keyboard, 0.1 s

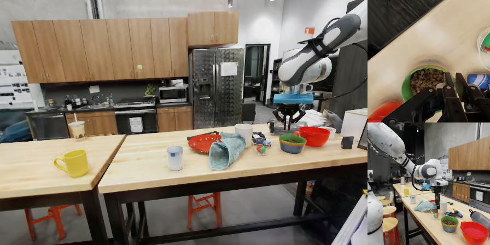R 478 276 760, 6 100 4, -85 3 52, 12. Camera 421, -1 28 96, 100 5 0

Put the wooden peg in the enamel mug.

> a28 s4 q3 x12
